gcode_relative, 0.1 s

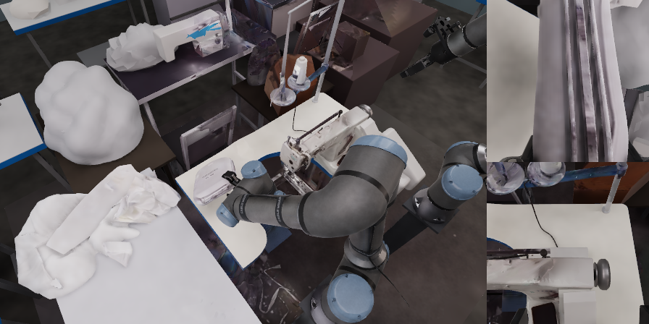R 375 -371 563, 51 -1 -86, 0 -100 1, 87. L 598 301 196, 84 9 -54, 51 20 83, 63. Camera 66 626 1201, 46 -35 -81, -62 -79 -1

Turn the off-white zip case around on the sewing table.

T2 G91 G1 X-1.0 Y0.9 Z-3.2 A0.5 B-1.8 C-2.2 S23.6
